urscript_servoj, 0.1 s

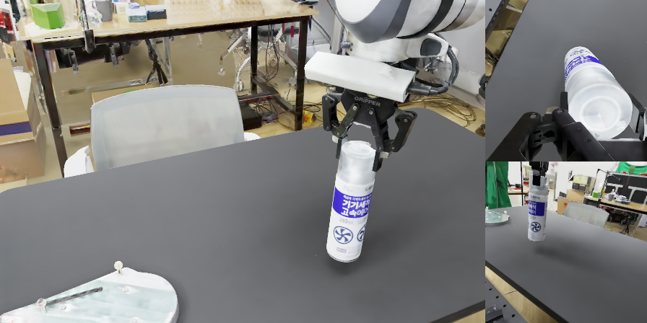R joints 7 -24 -2 -158 2 133 60, 361 44 244, -2 2 -100, 83 56 0, 58. Camera -148 406 605, 81 -27 -52, -32 -95 0
servoj([0.1285, -0.4165, -0.0268, -2.7636, 0.0275, 2.3298, 1.0427])
rq_move(87)

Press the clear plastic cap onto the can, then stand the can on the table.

servoj([0.0631, -0.4668, -0.0761, -2.8018, -0.0356, 2.3319, 0.9760])
rq_move(204)
